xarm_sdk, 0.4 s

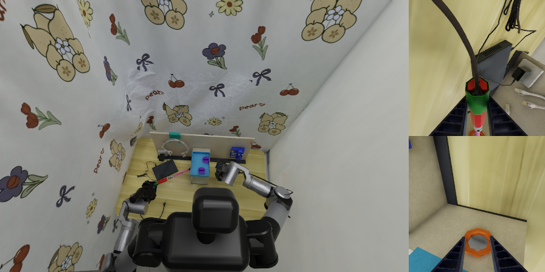R 442 -74 127, 42 15 -89, -91 4 -42, 34. L 350 323 90, 66 -10 -74, 71 38 59, 26. Camera -82 22 1413, 52 -1 -85, 2 -100 2
right.set_servo_cartesian([442.3, -73.9, 127.0, -154.7, 9.0, -88.2])
right.set_gripper_position(277)
left.set_servo_cartesian([350.0, 323.1, 90.1, 141.5, 18.6, 103.5])
left.set_gripper_position(212)

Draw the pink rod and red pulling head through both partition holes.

right.set_servo_cartesian([442.4, -74.0, 126.9, -154.7, 8.9, -88.3])
right.set_gripper_position(280)
left.set_servo_cartesian([401.4, 298.5, 89.4, 141.7, 18.8, 93.9])
left.set_gripper_position(0)
